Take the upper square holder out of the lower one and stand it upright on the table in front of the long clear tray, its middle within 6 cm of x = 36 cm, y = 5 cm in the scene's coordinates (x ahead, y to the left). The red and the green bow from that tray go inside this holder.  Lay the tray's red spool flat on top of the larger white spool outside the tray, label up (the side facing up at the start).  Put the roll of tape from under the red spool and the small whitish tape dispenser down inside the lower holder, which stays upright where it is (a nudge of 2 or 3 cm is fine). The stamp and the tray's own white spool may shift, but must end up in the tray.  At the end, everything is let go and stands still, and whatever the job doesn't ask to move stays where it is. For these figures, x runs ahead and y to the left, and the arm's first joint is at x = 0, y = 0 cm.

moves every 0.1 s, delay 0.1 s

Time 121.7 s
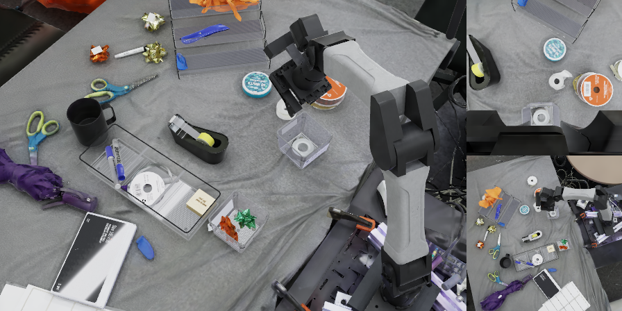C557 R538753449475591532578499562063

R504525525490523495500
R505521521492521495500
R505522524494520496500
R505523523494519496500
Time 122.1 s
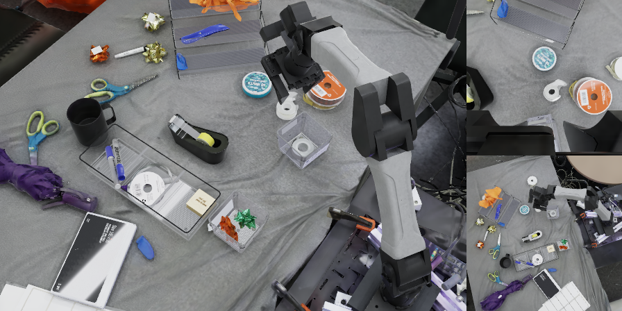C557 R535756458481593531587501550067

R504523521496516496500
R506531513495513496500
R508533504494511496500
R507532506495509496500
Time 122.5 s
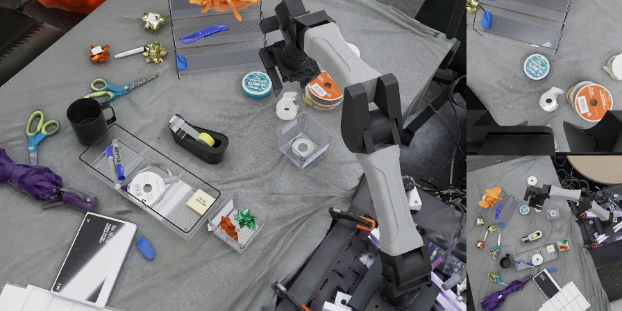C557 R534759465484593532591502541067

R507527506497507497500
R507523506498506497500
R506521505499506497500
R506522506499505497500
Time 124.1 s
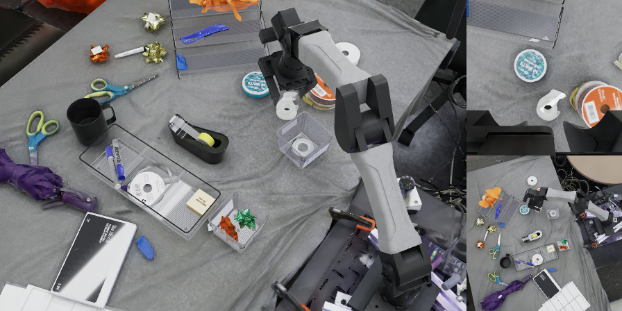C557 R534771466488595529593501536067

R503503503
R501499502
R499496502
R498496501
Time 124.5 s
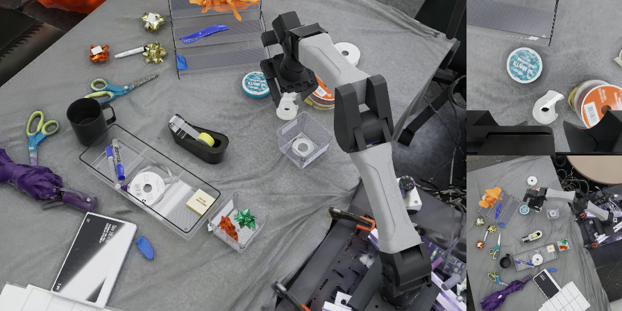C557 R536774467490595529594500533067

R498496501
R498497501
R498497500
R499499499
R499500498
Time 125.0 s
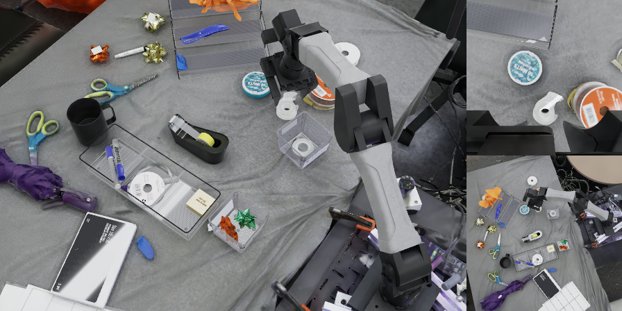C557 R535773468490595530594500533067

R499500498
R499500498
R499500498
R500500498
R500500498
R500500498
R500500498
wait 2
R499508501500498500500
R498514503500497500500
R497519504500496500500
R498522505500496500500
R498521506501497500500
R497517506501497500500
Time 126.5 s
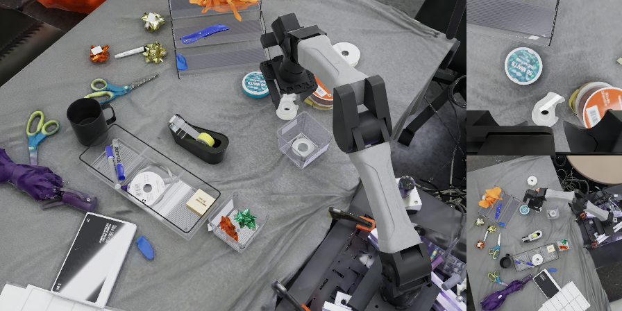C557 R535776468490595529594500534067

R496514507502497501500
R497513506502498501500
R497513507502498501500
R497514506502498501500
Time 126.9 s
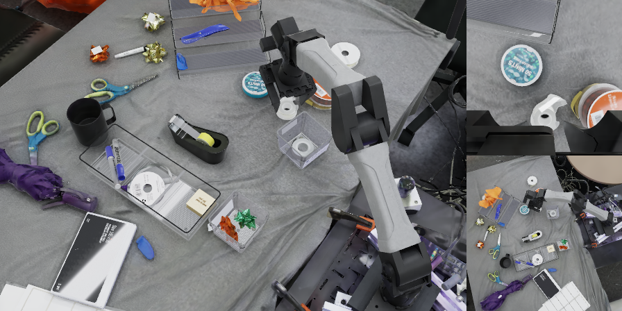C557 R535780468490595528594499535067

R498514504
R498512503
R499511502
R499511501
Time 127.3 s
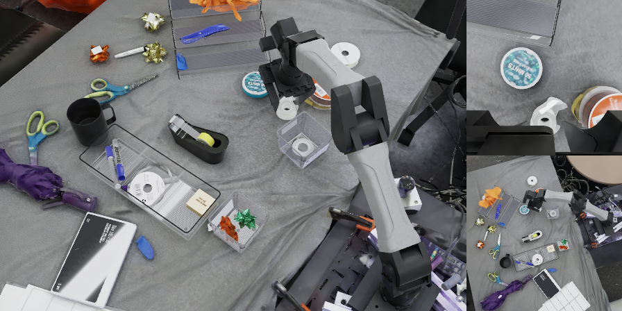C557 R535780469490595529594499535067

R499511500
R499511500
R500511499
R500509498
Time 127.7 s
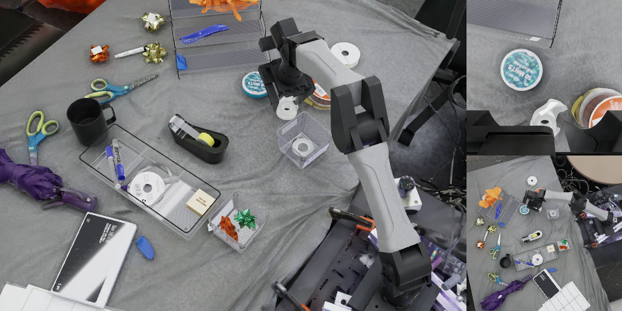C557 R535781470489595530594499535067

R500505498
hold
R499498501
R499498500
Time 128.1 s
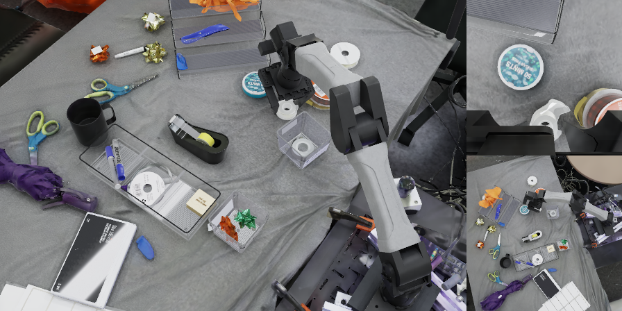C557 R535784469489595529593499536067

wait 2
R500498500
R500498500
R500498500
R500498500
R500498500
R500497501
R500497501
R500497501
R500497501
R500497501
R500497501
R499497501
R500497501501500500495
R500497501501500500495
R500497501501500500490
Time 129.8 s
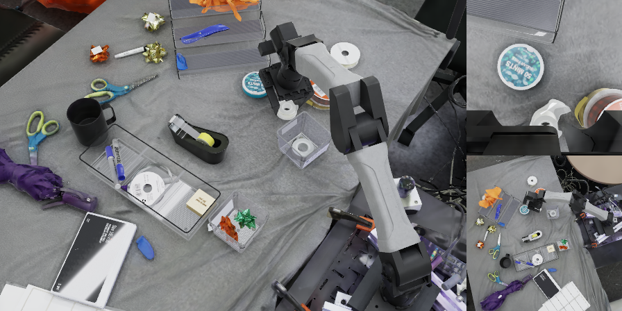C557 R535784469489595529593500536061

R500498501501500500490
R500498501501500500490
R500498501501500500490
R500498501501500500495
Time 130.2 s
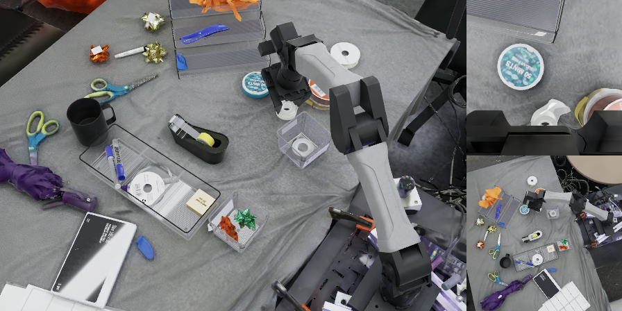C557 R535784469489595529593500536049

R500498501501500500490
R500498501500500500495
R500498501500500500495
R500498501500500500495
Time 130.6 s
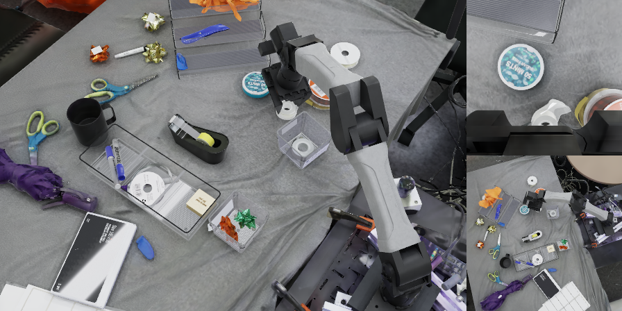C557 R535784469489595529593500537048

R500498501500500500505
R500498501
R500498500
R500498500
R500498501
R500498500
R500498500
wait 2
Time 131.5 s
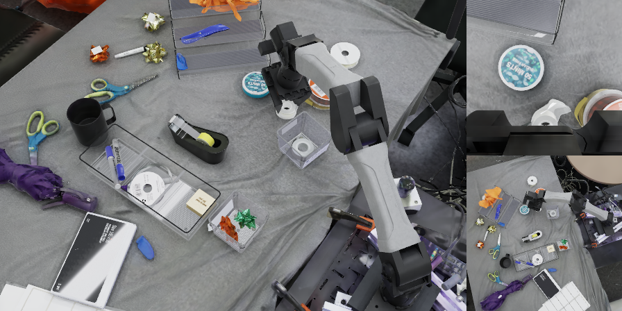C557 R535784469489595529593500537048

R500487499
R500474500501500500500
R500456499503500501500
R501442498505500502500
R505430487504498501500
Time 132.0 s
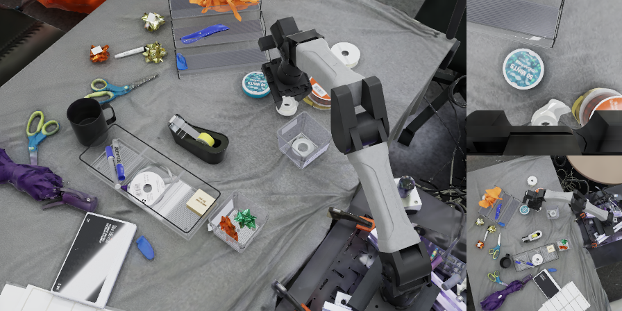C557 R535778469489595530593500537048

R507423479502496500500
R510443466499489499500
R513470454494483498500
R512495457492484497500
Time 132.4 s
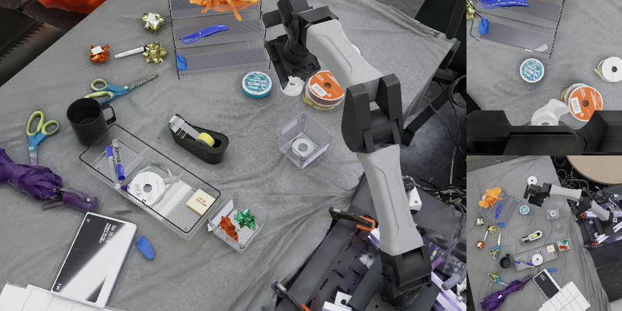C557 R536755465486592535591498541048

R511509457493481497500
R510511457495479499500
R507506467498482500500
R503496477503482503500
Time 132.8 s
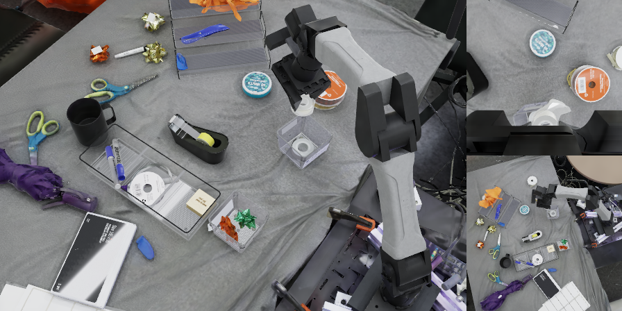C557 R541757452486596524584499554048

R500493484506482504500
R501496485505486503500
R501499486504486503500
R500502489504487503500
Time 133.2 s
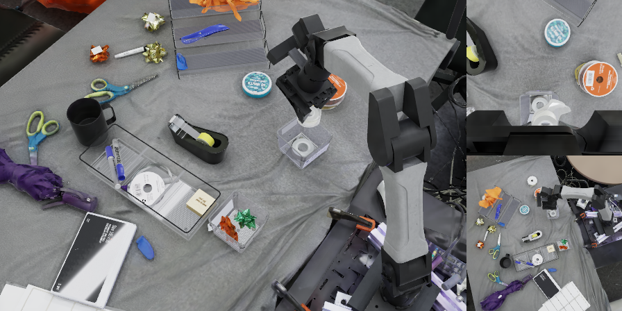C557 R544755442481596520574500567048

R500504487503488502500
R500506489502491502500
R499507494503493502500
R498508495503494502500
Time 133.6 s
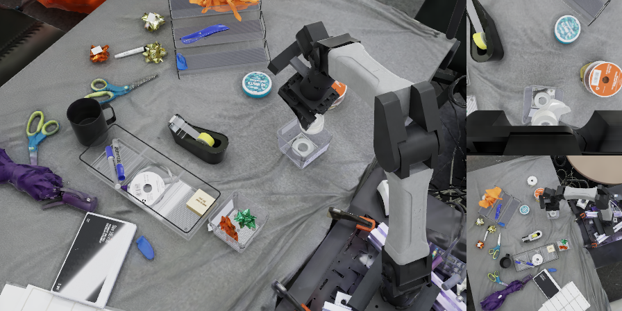C557 R545756438479596519567501574048

R498509495503494502500
R497506497503495502500
R496506499503496503500
R496507501503497503500
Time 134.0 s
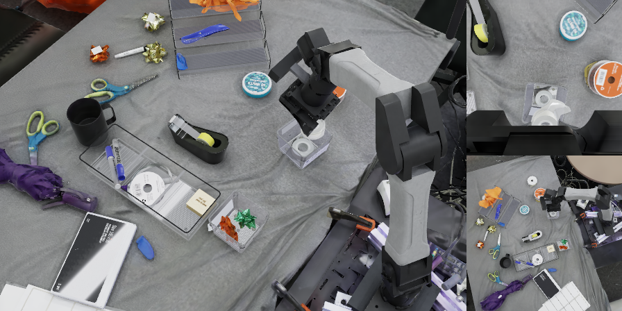C557 R546758436478596518564500577048

R496507501502498502500
R497505500502498502500
R497504500502498502500
R497504500
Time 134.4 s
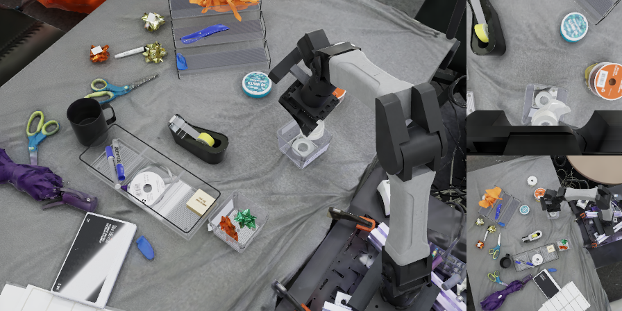C557 R545759436477596518564500577048

R497504499
R497504499
R498503499
hold
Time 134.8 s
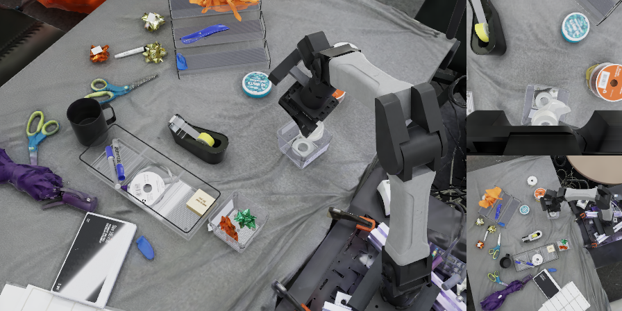C557 R545760436476595518563501578048

R498498501
R499498501
hold
hold
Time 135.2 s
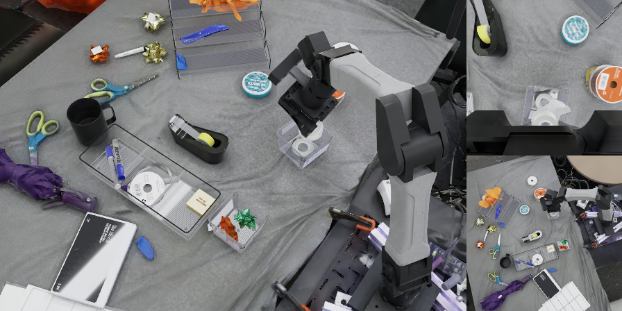C557 R545759436475595520562500578048

R500502498
R500501498
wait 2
R497507500
R493513501
R493523501
R495532501
R498530501
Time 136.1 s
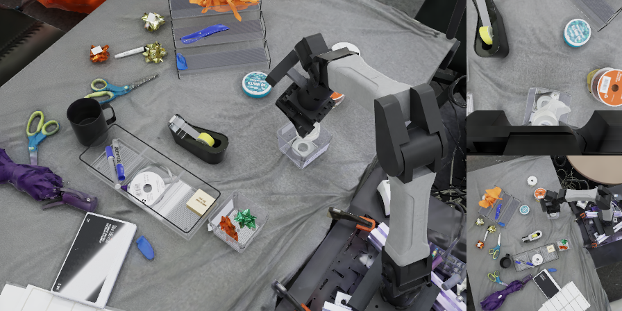C557 R543760436474594521561499579048

R500532502498502499500
R500532503498502499500
R500533502497502499500
R501530501497502498500
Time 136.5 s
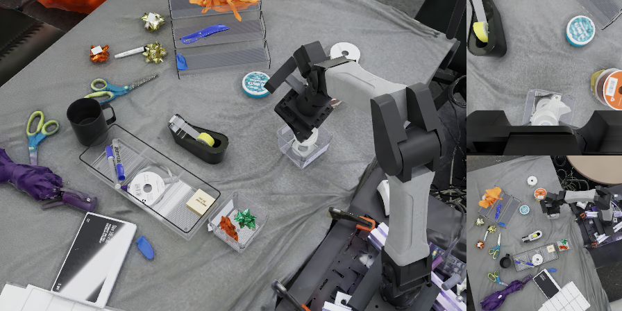C557 R542765436474594522561499579048

R501528500497502498500
R501525500497502499500
R501526500497502499500
R501527499497502498500
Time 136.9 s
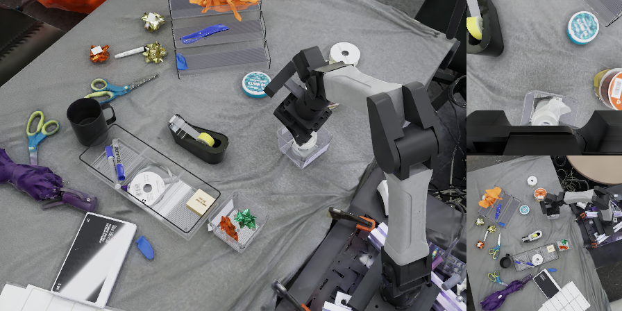C557 R542769437474594522561498579048

R502525498496502498500
R502525498496502498500
R502525498496502498500
R502523498496502498500
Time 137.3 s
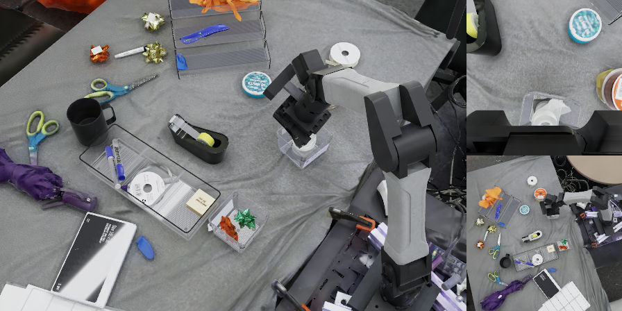C557 R542772437474594522561498579048

R502521497496502498500
R502519497496502498500
R502518497496502498500
R503518496496502498500
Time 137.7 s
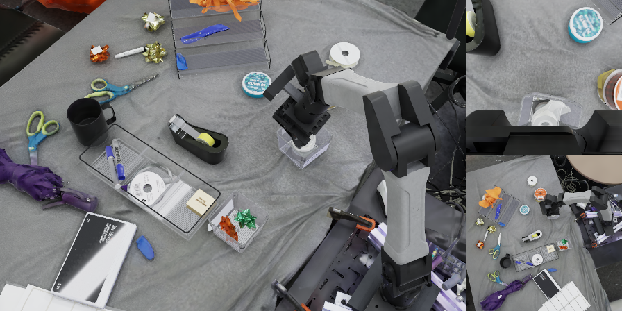C557 R542773437473594522561498579048

R503518496496502498500
R503516496496502498500
R502510497497502499500
R501503500
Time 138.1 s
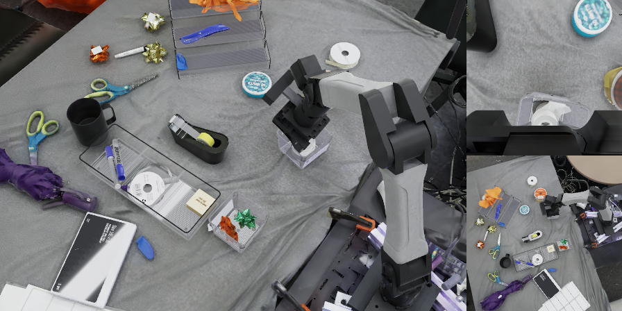C557 R542776436475595520561500579048

hold
R501498502
R501498502
R501498502
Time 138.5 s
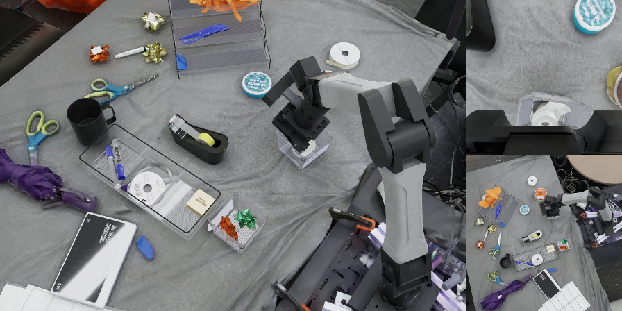C557 R542778436475595519562501578048

R501498502
R501498502
R500498501
R500499501
R500499501
R500498501
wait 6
R500499501501500500514
R500499501501500500509
R500499501501500500505
hold
hold
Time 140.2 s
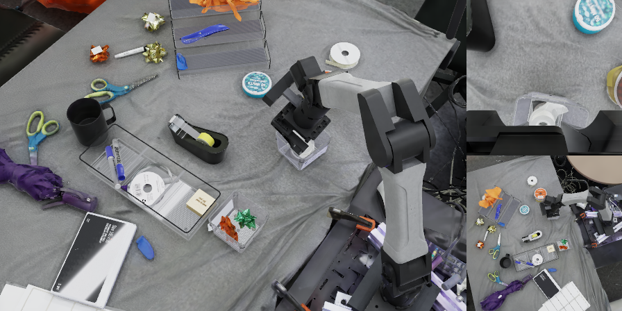C557 R542778436475595519562501578057

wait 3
R500488501
R500478500
R500462500
R500448500
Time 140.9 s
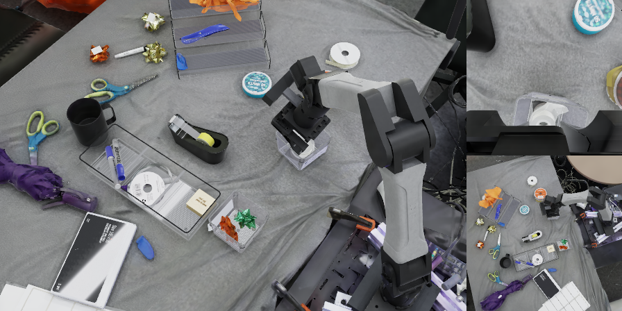C557 R542777436475595519562501578056

R502440496500500500518
R504441489499500500518
R508452479497500499509
R511463472495500498500
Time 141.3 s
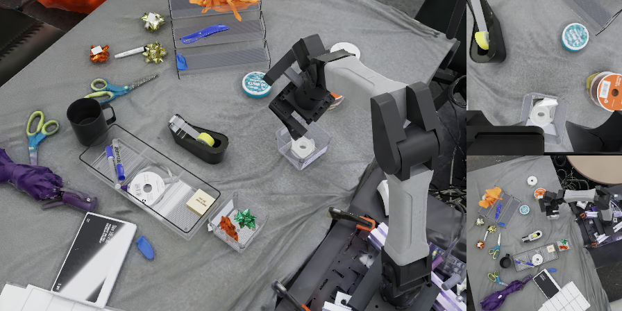C557 R541762439473593523562498578076

R511472472494500498500
R510476474495500498500
R508481478496500498500
R507484482497500498500
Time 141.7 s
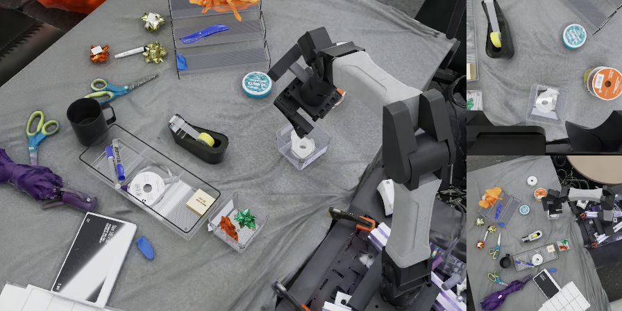C557 R543753434474594522562499578075

R506489486497500499500
R505493488497500499500
R504495489497500499500
R504495490497500499500
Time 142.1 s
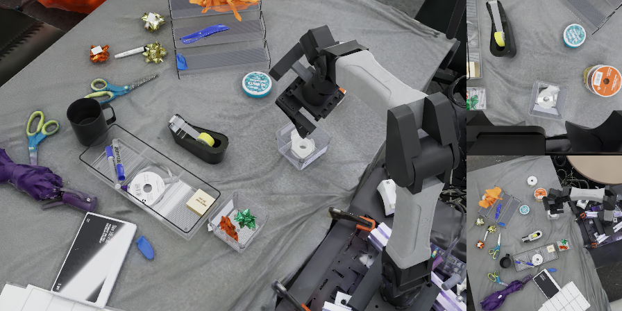C557 R544750432474594522562499578075

R504495490497500499500
R504495490497500499500
R503495492
R502495495
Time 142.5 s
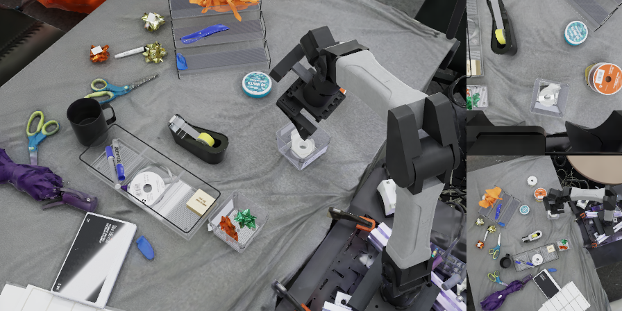C557 R545750430475595520562500578075

R501497498
hold
hold
R499500502
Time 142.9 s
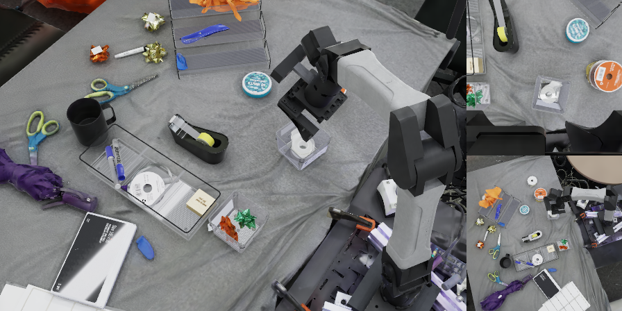C557 R545749429475595519562501578075

R499500503
R499500503
R499500503
R499500502
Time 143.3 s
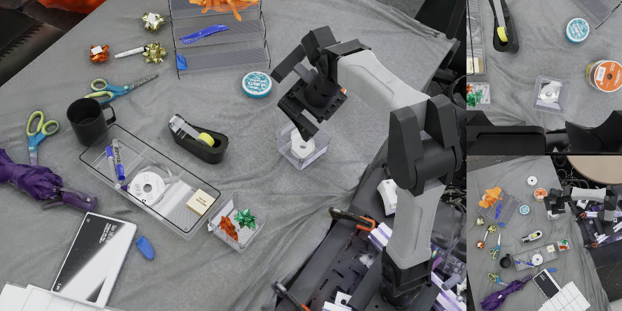C557 R545749429475595519562501578075

R499500502
hold
hold
hold
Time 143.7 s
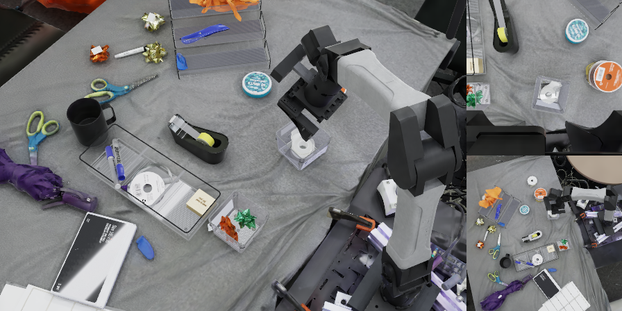C557 R545749429475595519562501578075

hold
hold
hold
hold
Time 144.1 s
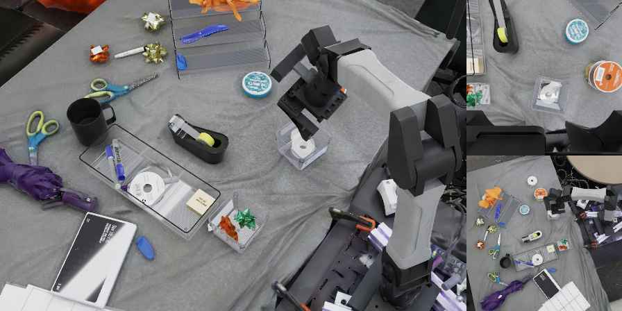C557 R545748429475595519562501578075

done
